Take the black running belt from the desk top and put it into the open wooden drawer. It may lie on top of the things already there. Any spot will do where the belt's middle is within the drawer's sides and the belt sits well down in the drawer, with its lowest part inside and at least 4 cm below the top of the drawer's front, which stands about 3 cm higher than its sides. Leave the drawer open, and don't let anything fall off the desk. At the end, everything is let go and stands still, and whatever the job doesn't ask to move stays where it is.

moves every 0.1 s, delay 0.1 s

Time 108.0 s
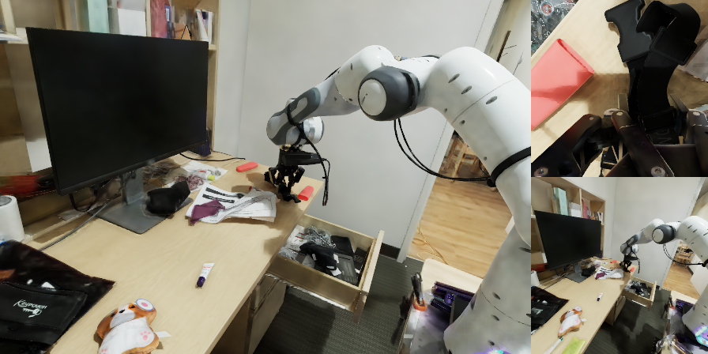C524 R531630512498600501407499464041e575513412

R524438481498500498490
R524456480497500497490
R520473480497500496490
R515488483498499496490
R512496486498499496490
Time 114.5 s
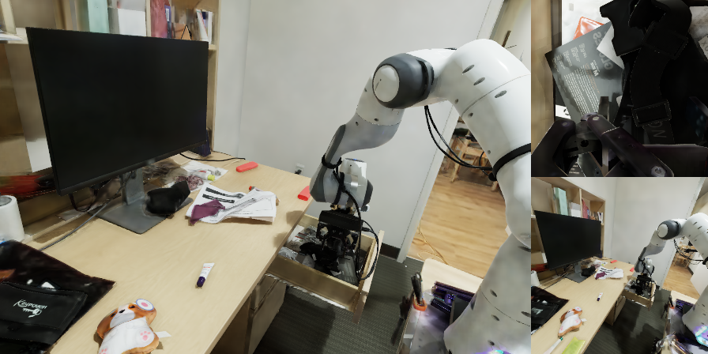C524 R579666473497599490408501539072e583507414

R503409492
R504416485
R505426481497501498500
R506450479497502497500
R507470479497502497500
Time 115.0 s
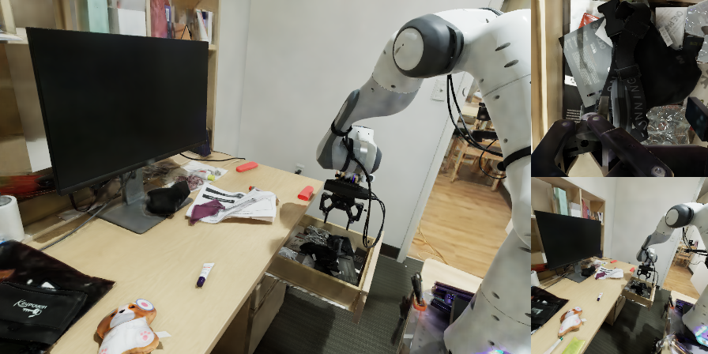C524 R578640477495599490407499537072e585492404

R508485481498502497500
R508492483498501497500
R508494485498501497500
R507492488498501497500
R505492490499501498500
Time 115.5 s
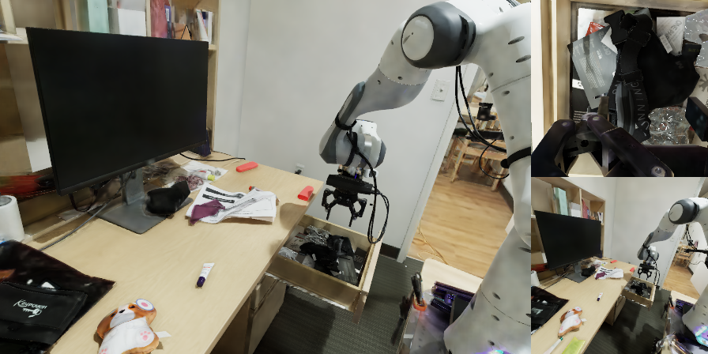C524 R579637474496599489407501538072e586487401

R502492493
R501494495
R501497498
hold
hold
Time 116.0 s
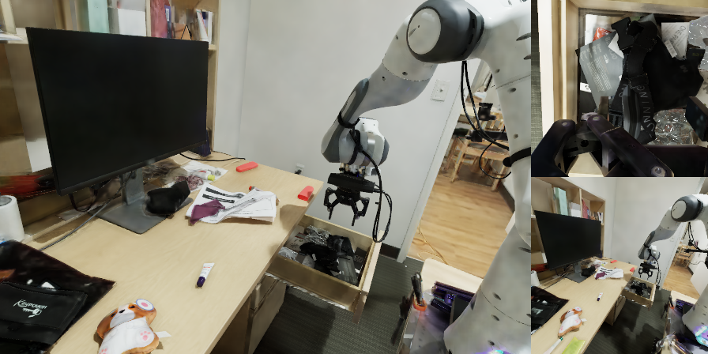C524 R580634472497599489408502539072e587485399

R500502502
R500502502
R500502502
R500502502
R500502502
R500502502
R500502502
R500502502
R500502502
R500502502
R500502502
R499502502
R499502502
R499501502
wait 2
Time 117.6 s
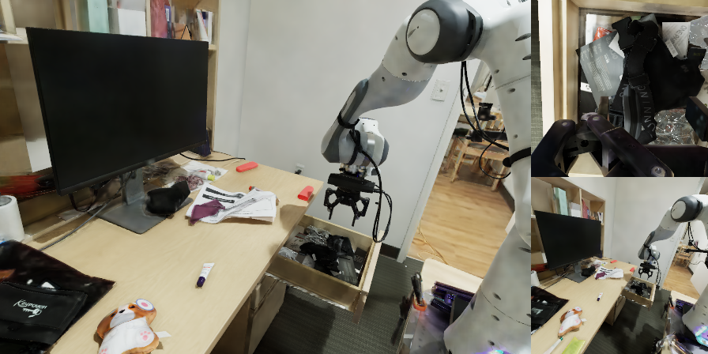C524 R580635472498599488408502539072e587485399

hold
hold
hold
hold
hold
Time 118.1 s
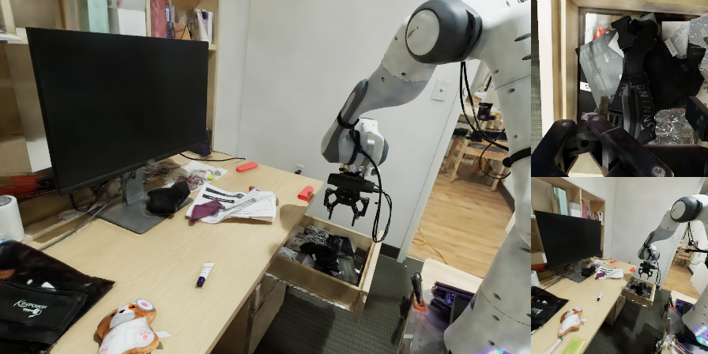C524 R580635472498599488408502539072e587485399

done
